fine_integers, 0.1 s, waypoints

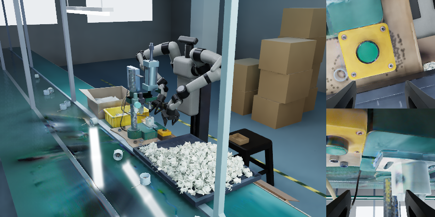R 278 -21 120, 68 10 -73, -15 99 0, 54. L 299 197 110, -7 -30 -95, -96 27 -1, 48. Camera 1281 1545 823, -54 -77 -34, -82 57 0
27819,-2127,11966,-1756,23786,719,5369,29908,19731,11044,17332,-23011,2914,4776

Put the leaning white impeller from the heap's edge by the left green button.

30093,1746,14600,-2760,23134,1117,5384,28847,22800,11191,16267,-24666,1647,4924
